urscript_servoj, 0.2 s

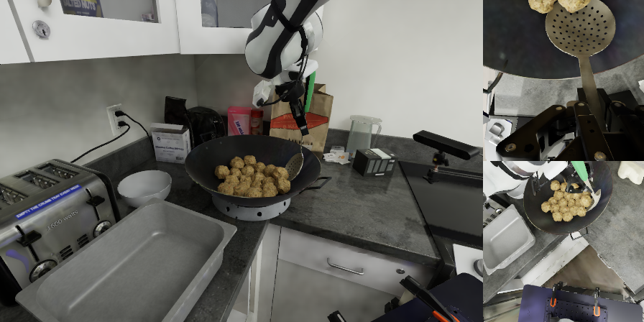R joints 38 20 -43 -110 -13 120 124, 581 -117 249, -11 -40 -91, 85 -52 12, 18. Camera 47 362 492, 80 -39 -46, -44 -90 1
servoj([0.6546, 0.3506, -0.7581, -1.9246, -0.2332, 2.0879, 2.1637])
rq_move(204)

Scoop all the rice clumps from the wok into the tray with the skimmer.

servoj([0.6191, 0.3763, -0.7264, -1.8807, -0.1580, 2.0457, 2.0945])
rq_move(255)
